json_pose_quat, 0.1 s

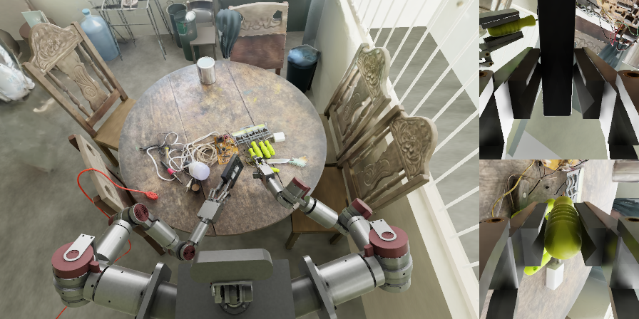R 561 -110 114, 82 24 -52, 49 15 86, 21. L 457 31 108, 89 -46 -5, 40 83 -39, 24. Camera -112 -18 1276, 51 -1 -86, -5 -100 -1
{"right": {"position": [0.561, -0.110, 0.114], "rotation": [0.297, 0.521, 0.698, 0.392], "gripper": 0.021}, "left": {"position": [0.457, 0.031, 0.108], "rotation": [0.624, 0.028, 0.725, -0.290], "gripper": 0.024}}

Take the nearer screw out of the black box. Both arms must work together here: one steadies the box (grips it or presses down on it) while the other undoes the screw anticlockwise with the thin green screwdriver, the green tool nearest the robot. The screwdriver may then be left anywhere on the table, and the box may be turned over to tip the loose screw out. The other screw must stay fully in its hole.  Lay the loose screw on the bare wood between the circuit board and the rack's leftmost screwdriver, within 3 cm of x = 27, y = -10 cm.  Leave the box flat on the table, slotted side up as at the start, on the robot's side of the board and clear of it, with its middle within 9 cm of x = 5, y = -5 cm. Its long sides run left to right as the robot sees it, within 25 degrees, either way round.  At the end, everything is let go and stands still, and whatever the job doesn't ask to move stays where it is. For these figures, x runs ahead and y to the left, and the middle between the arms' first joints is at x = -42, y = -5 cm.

{"right": {"position": [0.556, -0.119, 0.112], "rotation": [0.272, 0.534, 0.689, 0.406], "gripper": 0.000}, "left": {"position": [0.458, 0.033, 0.109], "rotation": [0.603, 0.021, 0.738, -0.302], "gripper": 0.000}}
